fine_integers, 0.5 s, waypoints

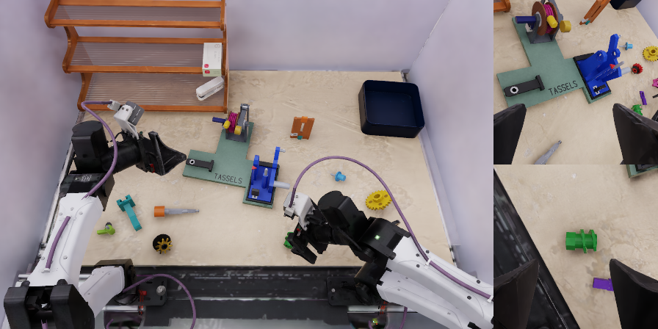R 119 -132 90, 28 62 -73, 89 -45 -4, 71. L 293 190 225, 64 -71 -31, -55 -70 46, 89. Camera -154 12 966, 48 -1 -88, 0 -100 1
11946,-13193,8977,-22137,-13420,-8481,7076,29276,19014,22496,20502,-3483,11901,8876

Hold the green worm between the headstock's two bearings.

11544,-14793,6977,-23176,-13924,-7834,7012,29676,20014,21896,21308,-2090,11669,8956
